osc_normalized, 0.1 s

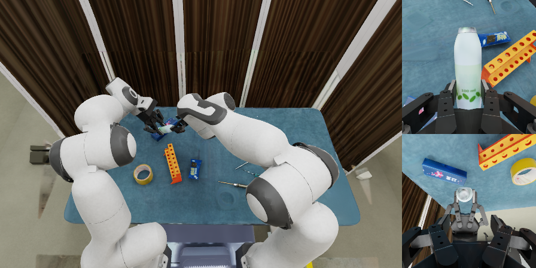R 533 137 268, 22 66 -71, -95 31 0, 62. L 574 220 153, -21 -59 -78, -95 32 1, 35. Camera -91 20 1133, 55 0 -84, 1 -100 1

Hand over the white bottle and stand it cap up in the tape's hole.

[0.001, 0.001, 0.002, 0.000, 0.000, 0.000, -0.46, -0.006, 0.010, 0.008, -0.015, 0.012, 0.003, 1.00]
